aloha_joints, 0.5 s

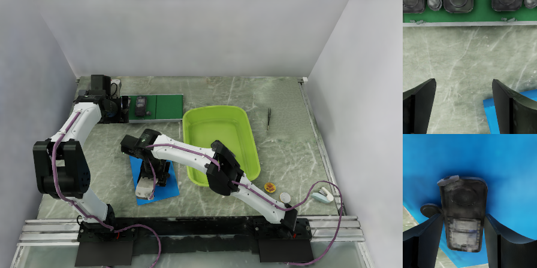R joints 66 148 138 -83 -9 -107, 207 148 34, -15 3 -99, 11 99 2, 47. L joints 0 96 73 -36 -1 -1, 394 308 124, 54 1 -84, 2 -100 0, 67. Camera -184 8 942, 53 -3 -85, -2 -100 2
[-0.003, 1.668, 1.278, -0.626, -0.014, -0.012, 0.77, 1.159, 2.576, 2.415, -1.441, -0.156, -1.870, 0.53]

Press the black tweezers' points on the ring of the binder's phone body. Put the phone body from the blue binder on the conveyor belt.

[-0.003, 1.668, 1.278, -0.626, -0.014, -0.011, 0.77, 1.160, 2.578, 2.476, -1.502, -0.153, -1.865, 0.77]
